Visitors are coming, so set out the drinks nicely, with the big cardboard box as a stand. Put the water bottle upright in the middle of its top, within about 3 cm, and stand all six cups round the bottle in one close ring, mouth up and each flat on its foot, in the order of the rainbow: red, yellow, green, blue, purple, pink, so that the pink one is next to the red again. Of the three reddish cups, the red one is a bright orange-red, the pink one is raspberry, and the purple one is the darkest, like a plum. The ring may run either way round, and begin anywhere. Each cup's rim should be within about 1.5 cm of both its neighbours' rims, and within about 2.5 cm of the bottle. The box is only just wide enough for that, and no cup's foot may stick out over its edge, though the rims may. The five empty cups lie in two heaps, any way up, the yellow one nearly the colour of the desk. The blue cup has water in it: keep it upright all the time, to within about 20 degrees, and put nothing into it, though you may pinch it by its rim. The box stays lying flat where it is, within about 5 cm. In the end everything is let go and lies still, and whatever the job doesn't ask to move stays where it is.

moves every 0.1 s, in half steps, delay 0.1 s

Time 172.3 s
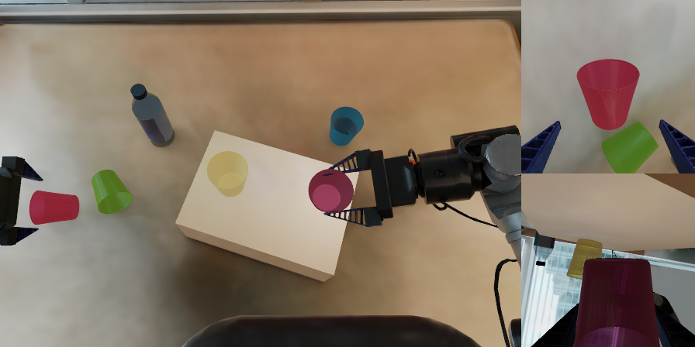C568 R526663298408539500506512401071e600631237 L380692305504598520499480598103e396630230

R471500496478508513490e482520493
R484502497488506508490e490512494
R493502499e495506496
hold
hold
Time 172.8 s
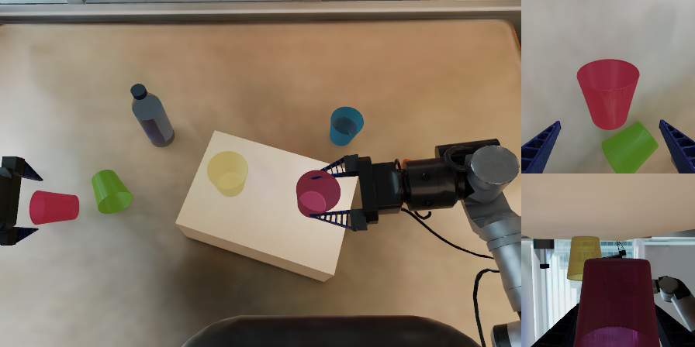C568 R522664298406533500501502400071e597635236 L380692305504598520499480598103e396630230

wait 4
R498506499 L500512503
R498512499500500497490 L500524506
R500516500 L502530504
R500516500 L502530504
R500518500 L502530504499500502500
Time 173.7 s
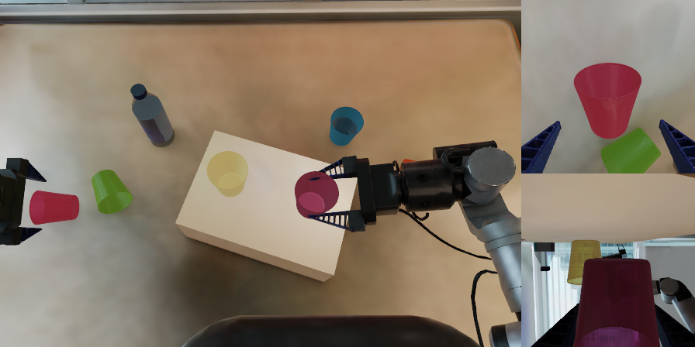C568 R522666298406534500500502400071e597635236 L380697306504598520499480598103e397631231

R498516499 L503530505
R498516499 L503530505
R498516499500498497490 L502530504
R500512500 L503520503
R500510500 L503520503500500500485
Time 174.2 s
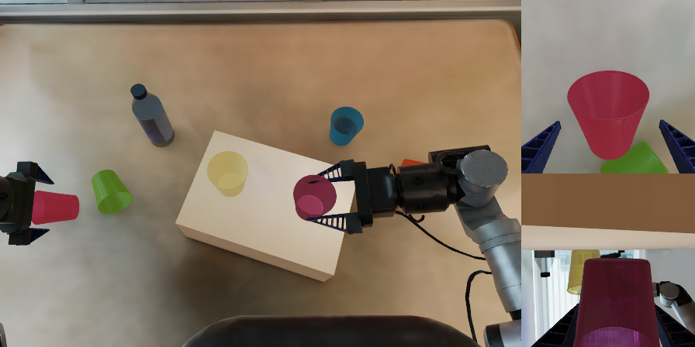C568 R521670298406535500501502400071e595636236 L380704307503598520499480598100e400632232

R500514500 L503526505502500501485
R498516499 L505530504500500500492
R498512499 L502522504
R500506500500500500518 L500510503500500500460
R500502500500500500518 L503504500500500500460
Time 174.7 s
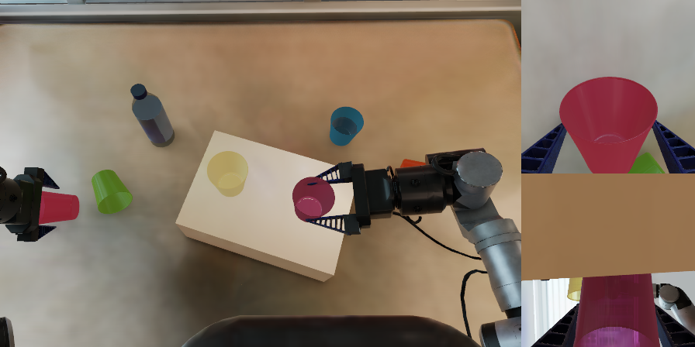C568 R521673298406535500501501400073e594637237 L380708308502598520499480598074e401633234

R501502498500498500514 L503502500500500500460
L501502498500500500460
L501502498500500500460
L501502498500500500460
hold
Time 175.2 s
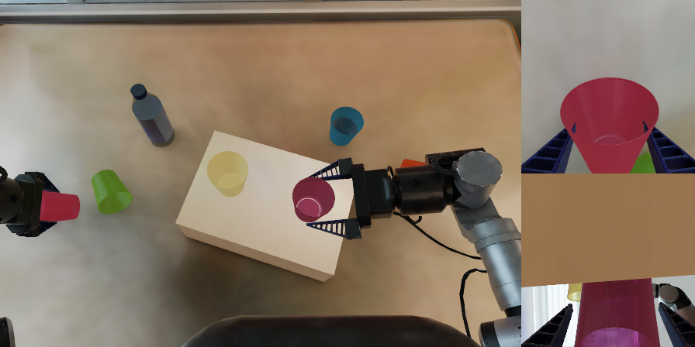C568 R521673298406535499501501400087e595636237 L381708308502598521499479598070e401633233

R506490500 L500492500
R513480500 L500482500
R520476501 L500474500
R520478501 L497472500
R520478499 L499474502
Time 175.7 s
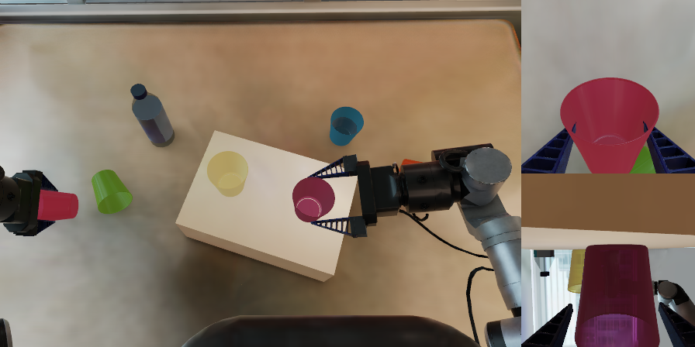C568 R524668298406534499502502400087e597635237 L381704308503598520499480598070e400632233

R520476499 L499474502
R521478500 L499474502
R520478501 L497474500
R513486500 L499482502
R510490501 L499486502
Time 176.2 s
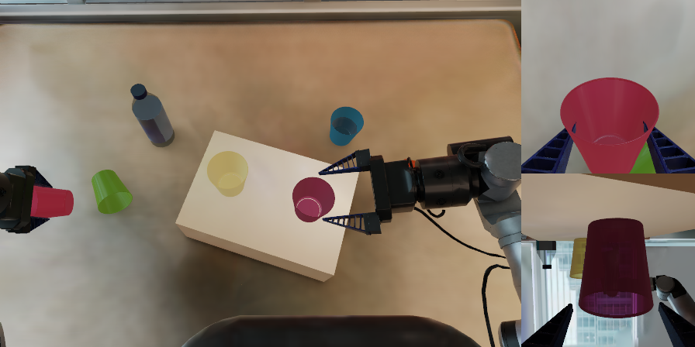C568 R528663298406534499502502400087e599633236 L381699308502598521499480598070e399631232

R510490498 L500486500
R508492499 L499488502e490490499
R506498500 L497496500e490490499
L496500499
hold
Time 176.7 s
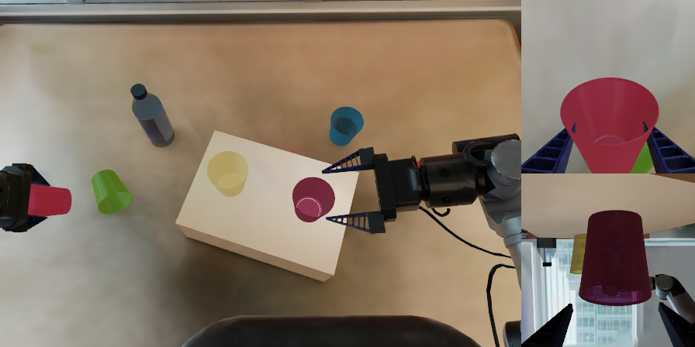C568 R529661298406534499502502400087e600632236 L381697308503598521499479598070e397630232

hold
hold
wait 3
R499496502504496495500e500496506
R495484509512486484500e498484530
R494464522523474470500e492464562
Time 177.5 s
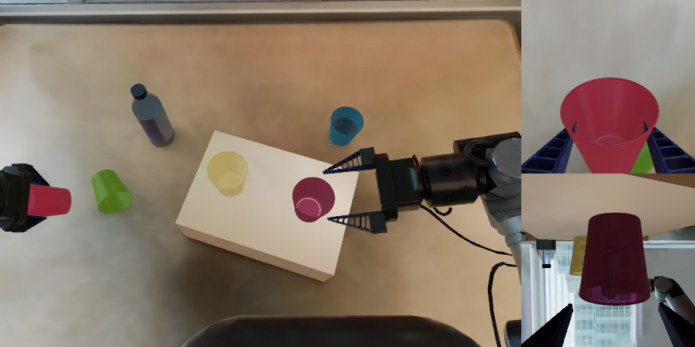C568 R529660299410543494509506401087e599627242 L381697308503598521499479598070e397630232

R503448537531468458500e485446582
R515436550533470449500e479430588
R526424559534476448500e479420582
R533418560535484451500e480420570
R531428550527490460500e481434550
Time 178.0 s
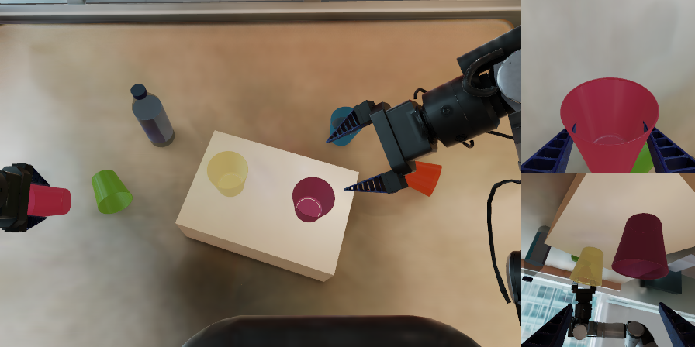C568 R535646310437578494535521409087e596615257 L381697308503598521499479598070e397630232

R518448534518496476500e487456531
R505478515508500491500e495482512
R500496503
hold
hold
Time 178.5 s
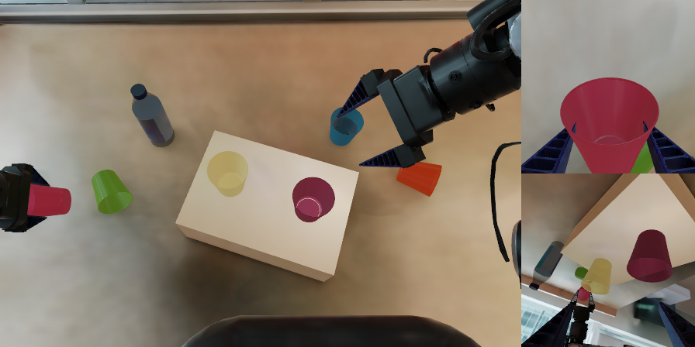C568 R538640315446584499539524411087e594608262 L381697308503598521499479598070e397630232

hold
R500508506503500497500e499500502
R506530521509500489500e499500502
R514560539517496478500e500502500
R526586552527494465500e500502500
R536600563534488458500e500506497
R546608566539478452500e500506497
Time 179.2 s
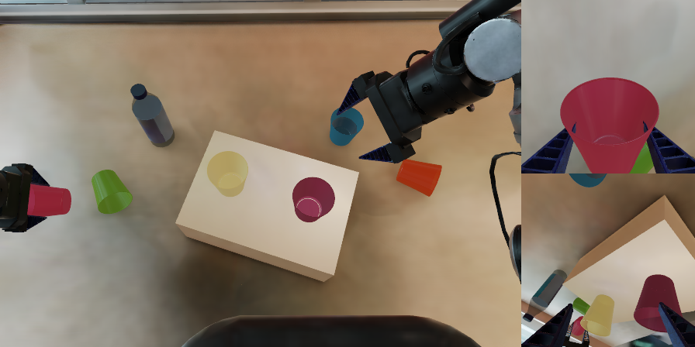C568 R544657327468593516549531419087e594608262 L381697308503598521499479598070e397630232

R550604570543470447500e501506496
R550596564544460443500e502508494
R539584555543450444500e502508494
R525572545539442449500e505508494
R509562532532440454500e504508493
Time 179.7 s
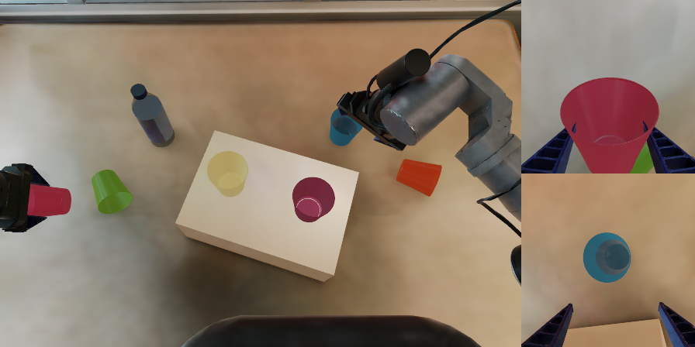C568 R556679345501587550589523460087e594610261 L381697308503598521499479598070e397630232

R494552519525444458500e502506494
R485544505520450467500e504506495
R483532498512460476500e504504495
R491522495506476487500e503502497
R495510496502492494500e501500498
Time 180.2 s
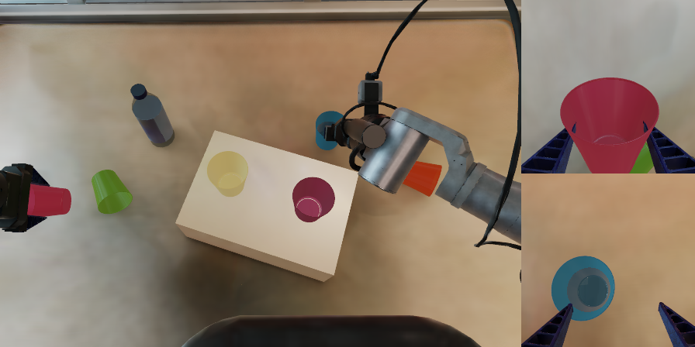C568 R553688348499577564600501500087e595611260 L381697308503598521499479598070e397630232

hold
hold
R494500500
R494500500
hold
